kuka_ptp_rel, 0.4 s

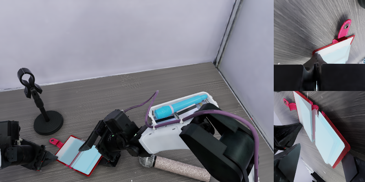R joints 39 120 67 9 -12 78, 345 79 37, 40 63 -67, -36 -56 -74, 70. L joints -3 105 51 -8 16 -63, 373 212 14, 44 -29 -85, 71 -47 53, 0. Camera -41 5 741, 67 -14 -73, -20 -98 1

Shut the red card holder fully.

R: PTP_REL {A1 0.45, A2 2.11, A3 9.13, A4 -5.44, A5 -0.12, A6 0.58}
R: GRIP(76.4)
L: PTP_REL {A1 -0.15, A2 -0.02, A3 -0.01, A4 0.03, A5 -0.15, A6 -0.10}
